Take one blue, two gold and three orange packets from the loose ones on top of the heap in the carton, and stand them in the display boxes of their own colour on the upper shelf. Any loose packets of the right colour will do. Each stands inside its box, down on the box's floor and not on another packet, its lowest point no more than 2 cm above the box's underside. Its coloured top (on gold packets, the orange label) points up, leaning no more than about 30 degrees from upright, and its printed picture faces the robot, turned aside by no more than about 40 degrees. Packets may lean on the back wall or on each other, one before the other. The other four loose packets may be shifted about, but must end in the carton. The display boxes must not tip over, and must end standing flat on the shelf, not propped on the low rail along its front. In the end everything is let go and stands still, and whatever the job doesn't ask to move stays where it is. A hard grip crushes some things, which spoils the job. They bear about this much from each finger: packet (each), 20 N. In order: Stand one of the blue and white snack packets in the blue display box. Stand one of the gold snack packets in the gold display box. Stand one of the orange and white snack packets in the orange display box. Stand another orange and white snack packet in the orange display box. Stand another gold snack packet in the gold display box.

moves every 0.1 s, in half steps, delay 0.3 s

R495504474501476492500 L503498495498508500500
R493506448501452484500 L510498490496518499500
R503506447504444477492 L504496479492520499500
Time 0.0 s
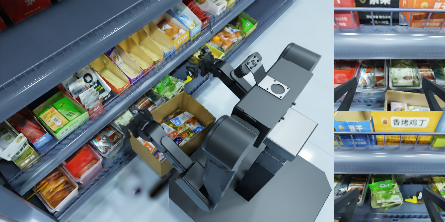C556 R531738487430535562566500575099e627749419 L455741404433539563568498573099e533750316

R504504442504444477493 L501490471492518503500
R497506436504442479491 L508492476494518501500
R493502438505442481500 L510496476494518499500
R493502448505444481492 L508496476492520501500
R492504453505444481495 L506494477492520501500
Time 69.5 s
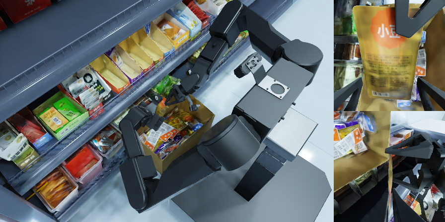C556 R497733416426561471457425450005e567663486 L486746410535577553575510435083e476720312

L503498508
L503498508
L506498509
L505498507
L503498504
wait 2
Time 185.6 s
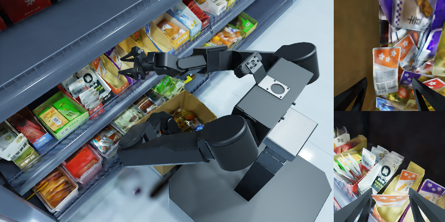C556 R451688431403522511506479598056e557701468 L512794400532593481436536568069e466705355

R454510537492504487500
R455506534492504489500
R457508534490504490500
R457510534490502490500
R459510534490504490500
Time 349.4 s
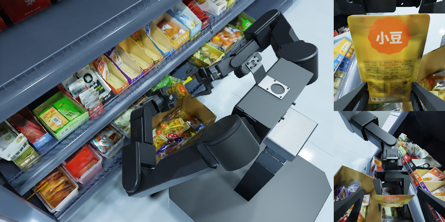C556 R519716424415511448453440564083e613679495 L508733434564527572547561436056e470716325

R480510503
R485508507
R489508508
R492508510
R492508510
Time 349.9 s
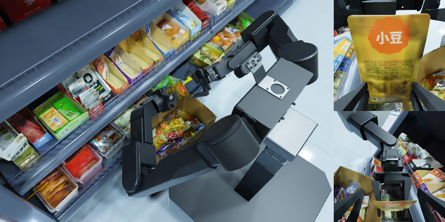C556 R517716423415511448453439564083e610680495 L508733434564527572547561436056e470716325

R492508510
R492508510
R493506505
R496504503
hold
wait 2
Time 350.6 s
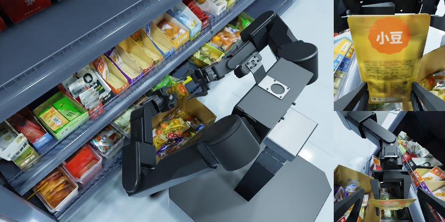C556 R515717424415512449453439564083e610681495 L508733434564527572547561436056e470716325

R500500500502500500495
R500500500502500500495
R500498498502498500495
R502498498500498500495
R500498500500500500495
R500498500500500500495
R500498500500500500495
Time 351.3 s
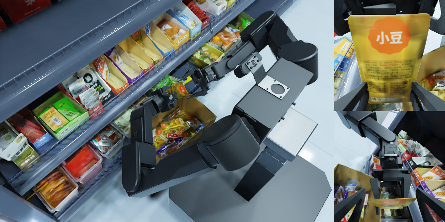C556 R515717424415513450453439564077e609681495 L508733434564527572547561436056e470716325

R500498500500500500495
R502500498500500500495
R500500500500500500495
R502500498500500500495
R500498498500500500495
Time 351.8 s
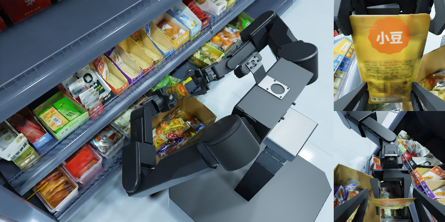C556 R515718424415513450453439564068e609681495 L508733434564527572547561436056e470716325

R500498498500500500495
R500498498500500500495
R502500498500498500495
R502500498500498500495
R502502500500500500495
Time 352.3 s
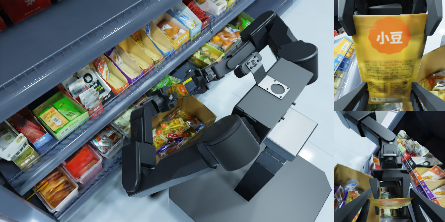C556 R515717424414512450454439565059e609681495 L508733434564527572547561436056e470716325

R502502498500500500495
R500500500500500500507
hold
hold
hold
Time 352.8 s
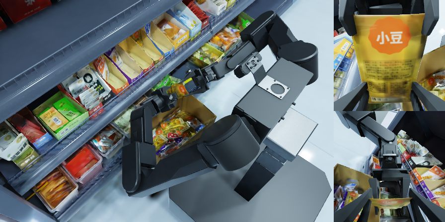C556 R515717424414512450454439565057e609681495 L508733434564527572547561436056e470716325

L500500500500500500524
L500500500500500500524
L502500500500500500516
hold
hold
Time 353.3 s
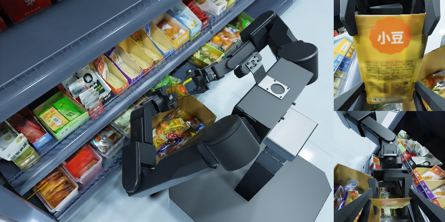C556 R515717424414513450453439564057e609681495 L508733434564527572547561436071e470716325

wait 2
L474488470
L449478442
R499470518489520498500 L440486423486490499500
R498440537479540498500 L454490423477480496500
R506416535472544501500 L477490429479482494500
